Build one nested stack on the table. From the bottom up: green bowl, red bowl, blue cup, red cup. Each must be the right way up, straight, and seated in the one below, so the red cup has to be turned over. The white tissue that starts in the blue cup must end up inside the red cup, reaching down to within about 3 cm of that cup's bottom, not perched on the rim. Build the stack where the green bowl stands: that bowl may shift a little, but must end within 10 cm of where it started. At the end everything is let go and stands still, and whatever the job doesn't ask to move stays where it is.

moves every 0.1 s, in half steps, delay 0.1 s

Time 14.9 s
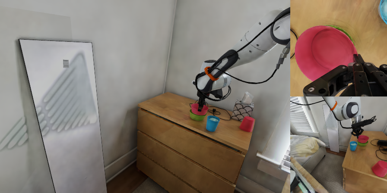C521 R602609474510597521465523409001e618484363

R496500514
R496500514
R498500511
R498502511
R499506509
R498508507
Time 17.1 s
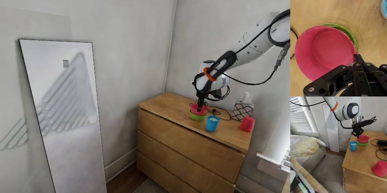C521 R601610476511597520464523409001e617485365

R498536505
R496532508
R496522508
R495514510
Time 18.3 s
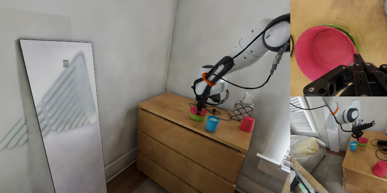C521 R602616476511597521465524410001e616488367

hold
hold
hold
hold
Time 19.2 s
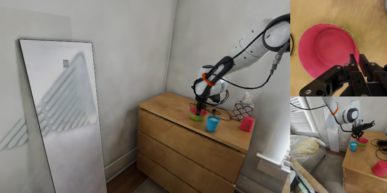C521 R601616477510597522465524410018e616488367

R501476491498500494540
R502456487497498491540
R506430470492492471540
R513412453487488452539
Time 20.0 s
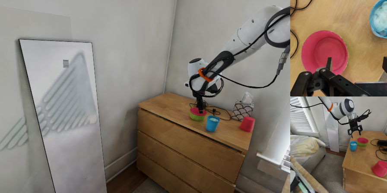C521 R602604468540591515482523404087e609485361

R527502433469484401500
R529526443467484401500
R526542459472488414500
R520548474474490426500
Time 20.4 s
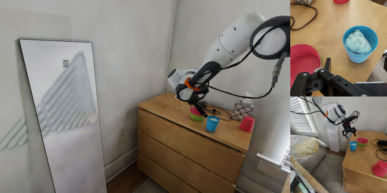C521 R603605453575566506498510401089e596494359

R516530492481492447500
R513508506489494464500
R509484514494496477500
R507470514497498484500
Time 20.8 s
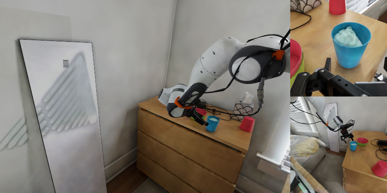C521 R605615449588547503503502400089e587508361

R505464513496498489500
R503466509497498491500
R504472505497498491500
R505476502497498491500
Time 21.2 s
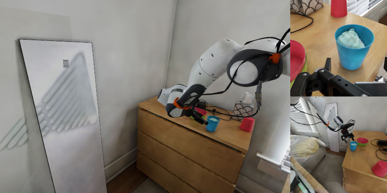C521 R605613451589545503503501400089e586510362

R503480503497498492500
R501488502
R501494502
hold
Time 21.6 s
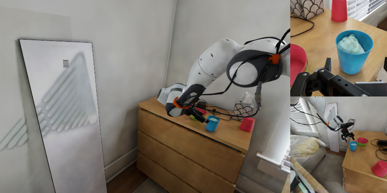C521 R606611451590543503504500400089e586510361

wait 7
R508504499
R514508497
R529516498
R544524497
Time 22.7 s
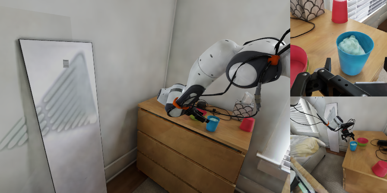C521 R606610451591542503504500400089e585511361

R556532497
R565538498
R561536498
R552534497504498505500
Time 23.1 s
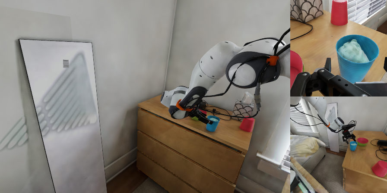C521 R613613451592540502503498400089e586511363

R535526496504498505500
R521520495505500507500
R511514494506500506500
R506512494506500506500
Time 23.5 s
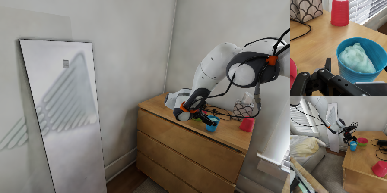C521 R619616452592540502504497400089e587511364

R504510494506500506500
R504510494506500506500
R504510494506500506500
R506508492504500505500
R504502492
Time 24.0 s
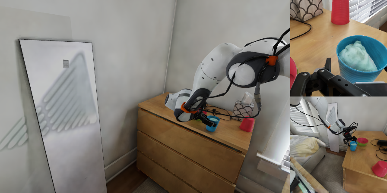C521 R619617452591541503504499400089e588511364

R502496495
R499494496
R499496498
hold
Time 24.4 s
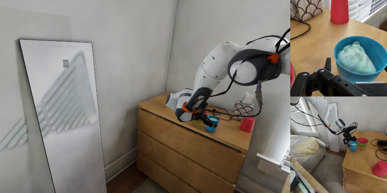C521 R620617451591542504504500400089e588509363

hold
R498504501
R498504501
R498504501
hold
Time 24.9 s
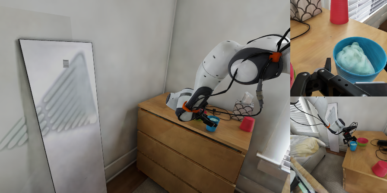C521 R619617451591542504504500400089e588509363

hold
hold
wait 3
R499500503500500500460
R499500503500500500460
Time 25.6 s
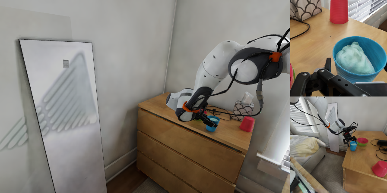C521 R620617451590543503504500400087e588509363

R499500503500500500460
R499500503500500500460
R499500503500500500460
R499500503500500500460
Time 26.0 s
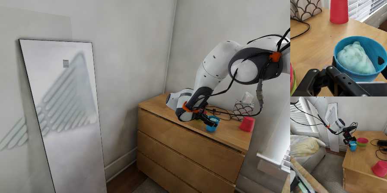C521 R620617451590542503504500400069e588509363

R499500503500500500460
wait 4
R500496500
R500490500
R512472509503494501490
R525452517505488502490
R554450534522480507490
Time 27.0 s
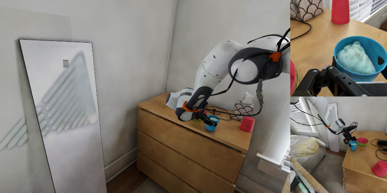C521 R619616452591542505505501400069e589508363

R580452542536474513490
R599472541563478522490
R607490532582486528490
R586500510596504538490
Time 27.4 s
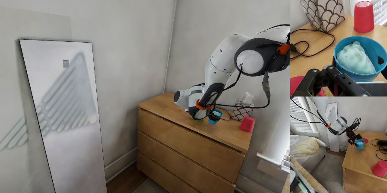C521 R630611465586543526517525405069e592501362

R562506495603518544490
R529502481607536551490
R508498480610546554490
R498496482611552556490
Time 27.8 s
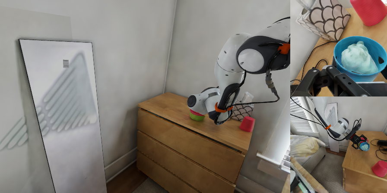C521 R640613468581543541497572430069e592499360

R499496485611556556490
R504498486612558558490
R508500487610560559490
R508500487610560559490
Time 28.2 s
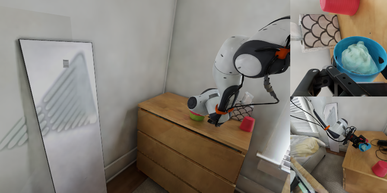C521 R639613467580542543460590485069e588501357

R508500487611560561490
R506498487610560559490
R506496487607558557490
R507494489591550548490
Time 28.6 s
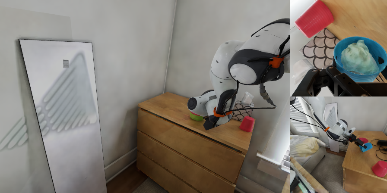C521 R639615467579543543440565547069e584504355

R507492489578542540490
R507490489554528526490
R507488489534518518490
R507488489519510510490
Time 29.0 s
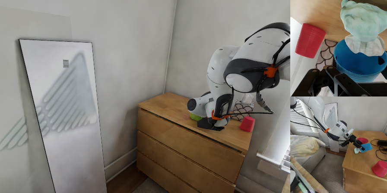C521 R639616467580542543443530576069e580508353

R507486489511506507490
R507486489506504504490
R507486489
R507486489
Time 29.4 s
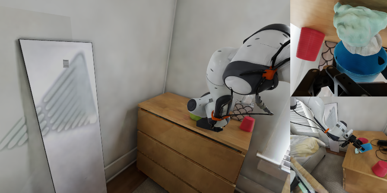C521 R639616467580542543444524579069e579509353

R505488490
R503492490
R502496493
hold
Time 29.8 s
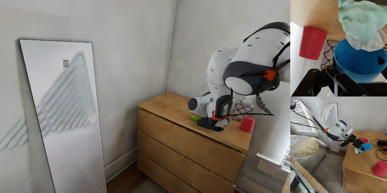C521 R640614466580542543444523580069e578509351

hold
hold
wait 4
R501496504
R502492506
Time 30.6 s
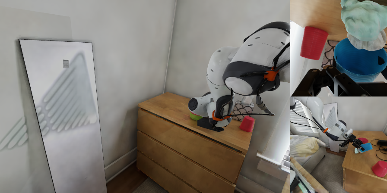C521 R640614466580542543445523580069e578508351

R506474517487496494490
R507456527480492490490
R500438542454480478490
R493422553434472468490
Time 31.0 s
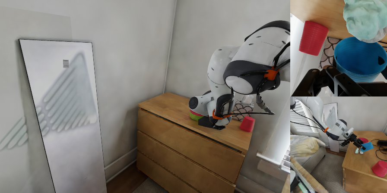C521 R641611467580542543443530576069e579507351

R478426557410462455490
R462436554395456448490
R445454549385450445490
R439466545385448445490
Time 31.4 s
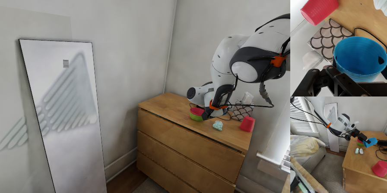C521 R638603474581544539442569543069e585501355

R453476534415460458490
R453480534413460457490
R451482534402454452490
R446482538393450449490
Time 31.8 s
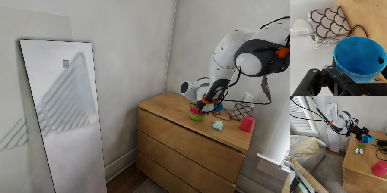C521 R631600478581545536455589489069e590500359

R457484534418462459490
R456482537415460458490
R454486538404456456490
R448490540393452451490
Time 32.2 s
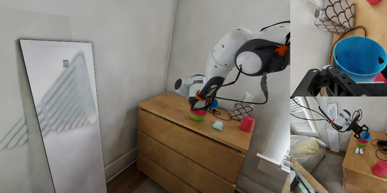C521 R623597482582546533481578440069e593501363

R458496536418464461490
R458510538418462461490
R456524539411460459490
R458546536416462462490
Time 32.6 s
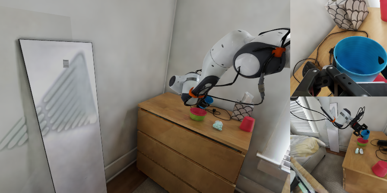C521 R617596486583546531511542410069e594505366

R461564535427468467490
R473582526451480477490
R484590521471490483490
R493584515486498490490
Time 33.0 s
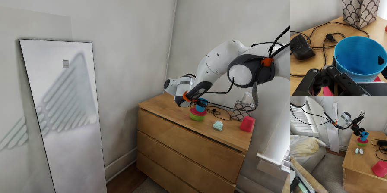C521 R612603489584545530531505405069e594515371

R495572510494502494490
R496550508
R496534506
R494520502
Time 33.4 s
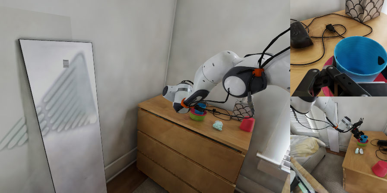C521 R611612490585544530533500406069e594523373

R494514500
R495512498
R497514497
R497514497
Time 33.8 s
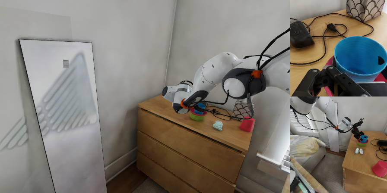C521 R611612491585543530533500406069e594525374

R499516496
R497514499
R498510501
R496504501
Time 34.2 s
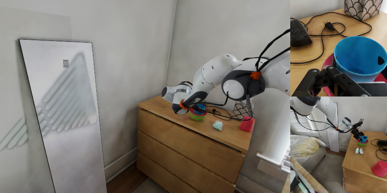C521 R611614490586543528531499405069e594526374

R498504501
hold
hold
hold
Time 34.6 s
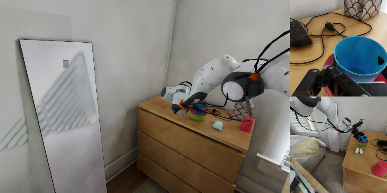C521 R611614490586543527531499405069e594528375

R499502498500498500519
R499502498500498500519
R497500499500498500519
R496496499500498500512
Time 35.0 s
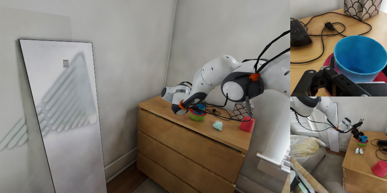C521 R611614490586543527531499405081e594528375

R486472496
R476450493
R472416487503502501500
R473386478501504502500
